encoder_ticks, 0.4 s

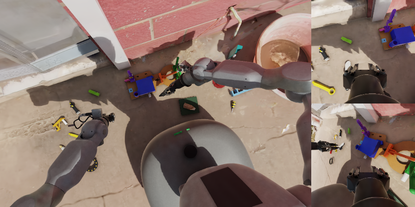R joints -4 62 -74 64 102 -34 -16, 408 29 96, -9 66 -74, 39 -66 -64, 43. L joints 9 -27 71 -90 -95 27 -22, 393 350 86, 24 -2 -97, -21 -98 -3, 38. Camera 312 99 1142, 5 -2 -100, -32 -95 0
2003,2758,1204,2778,3205,1660,1867,43,2153,1743,2853,1029,964,2350,1795,38

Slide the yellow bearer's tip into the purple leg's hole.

2087,2796,1083,2741,3078,1740,1762,52,2194,1787,2822,1032,814,2275,1711,38
